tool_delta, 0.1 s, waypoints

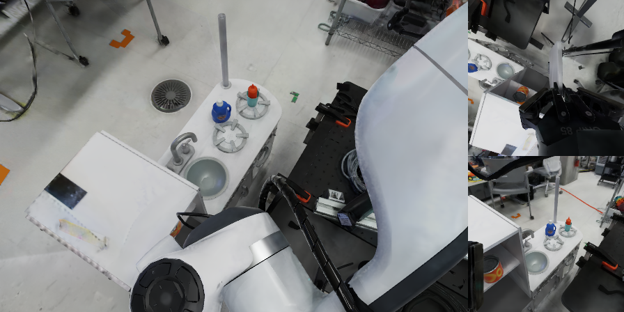R -57 648 -8, 1 100 -1, -3 -1 -100, 11. Camera 1062, 0 92 40, 100 0 0

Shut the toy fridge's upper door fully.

R502499500500499500489
